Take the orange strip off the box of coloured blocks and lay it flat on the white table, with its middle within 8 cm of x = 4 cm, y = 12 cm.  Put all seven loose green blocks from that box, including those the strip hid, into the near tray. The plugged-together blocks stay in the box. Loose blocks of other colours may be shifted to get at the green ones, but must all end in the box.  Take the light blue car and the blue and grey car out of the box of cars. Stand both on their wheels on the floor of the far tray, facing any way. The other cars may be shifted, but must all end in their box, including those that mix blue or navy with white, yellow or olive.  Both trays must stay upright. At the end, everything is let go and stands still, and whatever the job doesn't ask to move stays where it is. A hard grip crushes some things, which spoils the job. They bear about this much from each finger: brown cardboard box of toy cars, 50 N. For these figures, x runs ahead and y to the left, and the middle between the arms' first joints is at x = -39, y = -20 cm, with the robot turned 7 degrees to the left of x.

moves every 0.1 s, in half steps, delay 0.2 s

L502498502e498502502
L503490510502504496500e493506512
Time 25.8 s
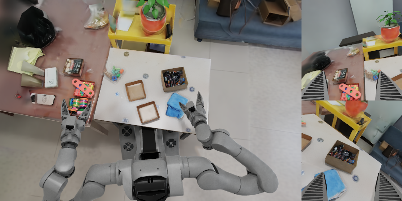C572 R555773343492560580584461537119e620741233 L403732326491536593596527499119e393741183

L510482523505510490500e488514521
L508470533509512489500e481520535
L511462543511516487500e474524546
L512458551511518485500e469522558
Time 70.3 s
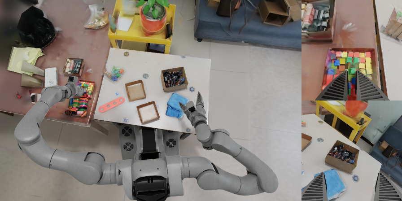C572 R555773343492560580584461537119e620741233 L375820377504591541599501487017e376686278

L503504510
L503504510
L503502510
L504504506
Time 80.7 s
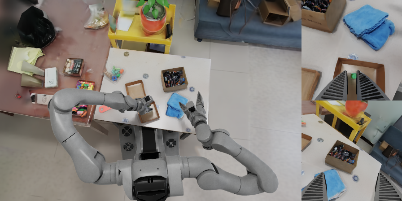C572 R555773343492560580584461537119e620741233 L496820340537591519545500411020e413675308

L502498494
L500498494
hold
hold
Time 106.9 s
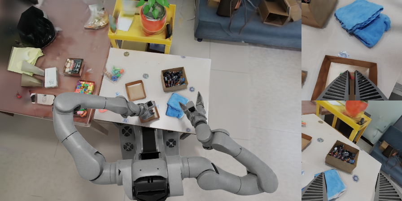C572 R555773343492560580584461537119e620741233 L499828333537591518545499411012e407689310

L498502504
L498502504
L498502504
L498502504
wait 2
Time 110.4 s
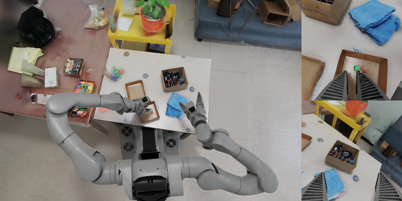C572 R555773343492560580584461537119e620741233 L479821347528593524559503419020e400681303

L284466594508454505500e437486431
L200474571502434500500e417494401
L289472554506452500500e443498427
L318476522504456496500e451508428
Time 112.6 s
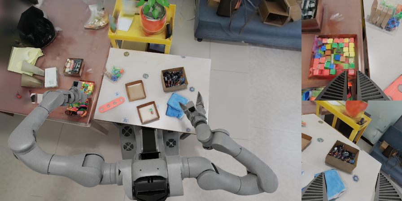C572 R555773343492560580584461537119e620741233 L384818363506593536599500484020e373683270

L506512527506500498500
L506512525
L506512525504500498500
L508512523504500498500e501514512
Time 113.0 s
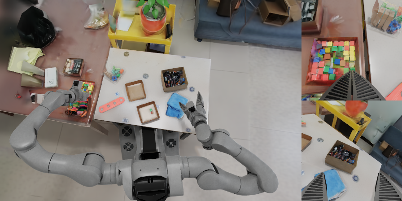C572 R555773343492560580584461537119e620741233 L384820368506592539599500484000e374684272

L509512513
L502516498
L500510500
L500506504
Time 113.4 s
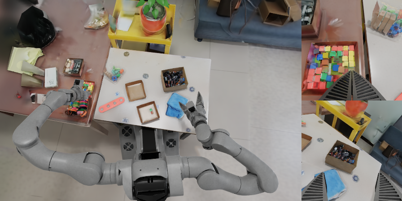C572 R555773343492560580584461537119e620741233 L386823370507591540599499484000e374685275

L500504502
L498504496
L494504496
L488502497
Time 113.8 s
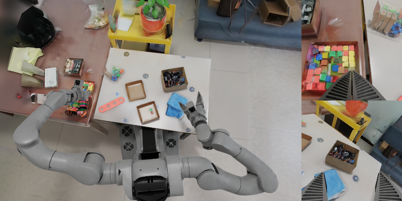C572 R555773343492560580584461537119e620741233 L386823371507591541599499484000e374686275

L482502499
L480504498
L488504497
L496504496
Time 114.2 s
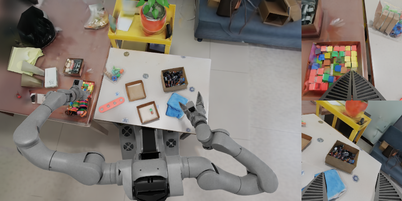C572 R555773343492560580584461537119e620741233 L383823372507591541599499484000e374686275

L498496496
L498488498
L499488492
L503488490
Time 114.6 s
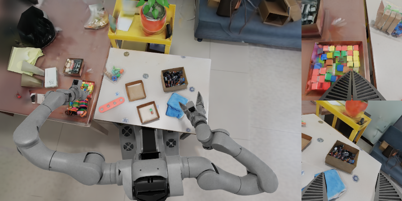C572 R555773343492560580584461537119e620741233 L382822371507591540599500484000e374686274

L505490488
L504490494
L502492496
L502492494
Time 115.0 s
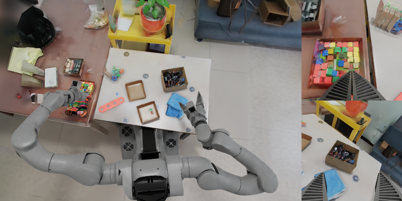C572 R555773343492560580584461537119e620741233 L382822368507591540599500484000e373686271

L503492492
L504492494
L504492496
L504492498
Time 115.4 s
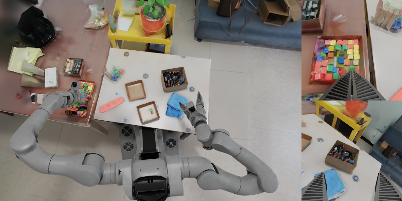C572 R555773343492560580584461537119e620741233 L382821366507591540599500484000e372686269

L501486492
L499480484
L503480490
L506484502
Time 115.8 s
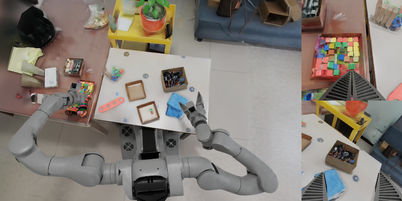C572 R555773343492560580584461537119e620741233 L381820363507592539599500484000e371687266

L506490506
L504494504
L504496502e497506492
L504494502
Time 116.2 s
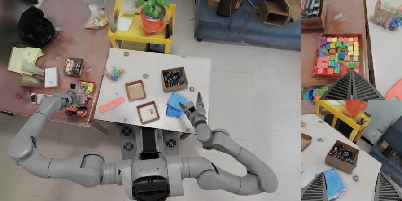C572 R555773343492560580584461537119e620741233 L381819363507591540599500484000e370688263

L504504496
hold
hold
L502498502
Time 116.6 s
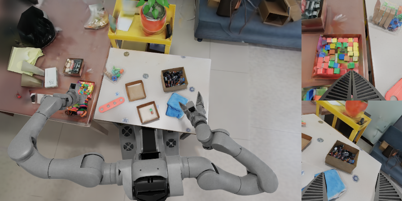C572 R555773343492560580584461537119e620741233 L381819363507591540599500484000e370688262

hold
hold
hold
hold
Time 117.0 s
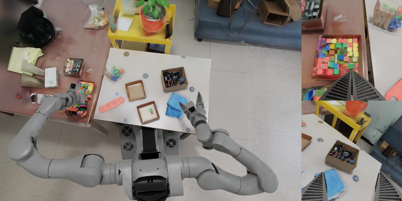C572 R555773343492560580584461537119e620741233 L382818363507591540599500484000e370688263

L499502508500500500519
L501506514500498500519
L503506514500498500514
L501506514
L499504516500498500500
L499506514
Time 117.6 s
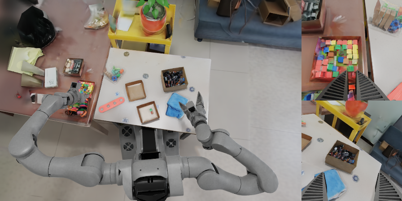C572 R555773343492560580584461537119e620741233 L382819366507591540599500484017e371687266

L499506510500496500500
L499504510
L499502512
L499502512
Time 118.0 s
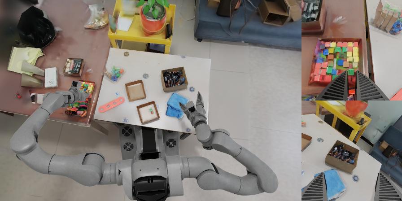C572 R555773343492560580584461537119e620741233 L382820368506591540599500485017e372686270

L501502510
L503502510
L501500510
L502504506
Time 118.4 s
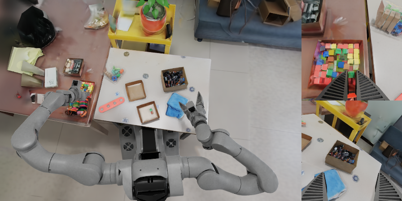C572 R555773343492560580584461537119e620741233 L382821369505591540599501485017e373686272

L502506504
L502504502
L500504504
L500504504
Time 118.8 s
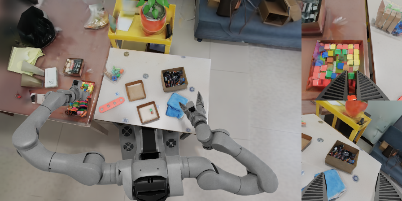C572 R555773343492560580584461537119e620741233 L382822370505591540599501485017e373686273

L502504504
L502504504
L500506504
L500504504
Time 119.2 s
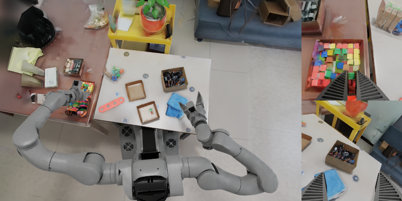C572 R555773343492560580584461537119e620741233 L382823370505591540599501485017e374687274

hold
hold
hold
hold
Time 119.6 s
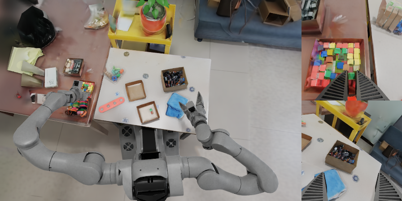C572 R555773343492560580584461537119e620741233 L382824370505591540599500486017e374687274

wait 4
L500500500502500498495
L500500500500500500495
L498500498500502502494
hold
